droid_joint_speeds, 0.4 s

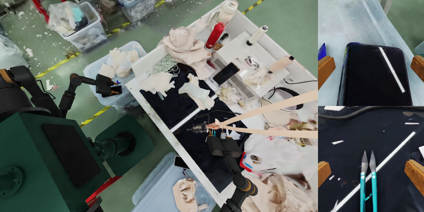R joints 151 -56 37 60 -96 55 -36, 644 -358 494, 49 51 -71, 72 -69 0, 72. L joints -63 -113 88 -143 -15 85 39, 315 337 350, 56 -41 -72, -44 -88 15, 72. Camera 368 -141 1228, 14 17 -98, 79 -62 0

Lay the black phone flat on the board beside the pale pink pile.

[0.00, 0.00, 0.00, 0.00, 0.00, 0.00, 0.00, 0.01, 0.03, -0.02, 0.01, 0.02, 0.01, -0.05, 0.03, 0.00]
